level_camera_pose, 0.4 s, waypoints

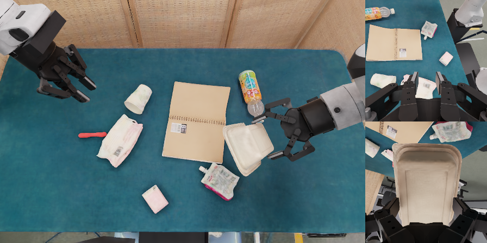R 202 596 183, -82 51 -24, 38 19 -90, 85. L -223 516 276, 52 82 -26, -21 -17 -96, 30. Camera 868, 1 93 36, 100 -1 0
R550649296418551476538519410085 L444629319552582474479483404030

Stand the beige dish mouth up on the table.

R536647298407529479528521406085 L446627326562571466471480406030
